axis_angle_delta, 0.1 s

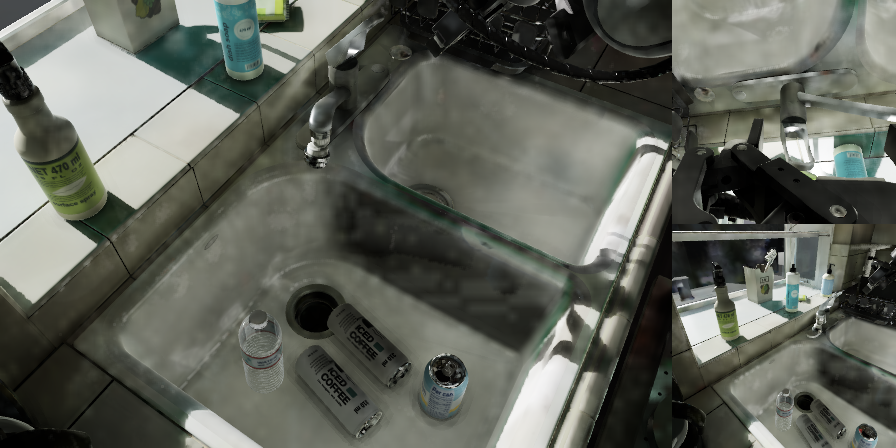R 513 -120 247, 49 -11 -87, 23 97 1, 88. Camera 305 477 668, 33 -50 -80, -84 -55 0

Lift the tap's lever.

position: -0.6 0.1 -0.1; rotation: -0.63 0.52 -0.58 0.7; gripper: 8.8
